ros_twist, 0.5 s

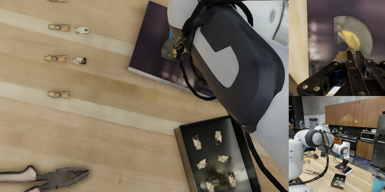R 585 -102 35, 1 1 -100, 96 -28 1, 11. Camera 297 206 695, 27 -27 -92, -7 -96 26

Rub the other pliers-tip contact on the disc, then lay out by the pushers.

twist: {linear: {x: 0.011, y: 0.048, z: 0.000}, angular: {x: -0.02, y: 0.00, z: 1.78}}
gripper: {position: 0.000}
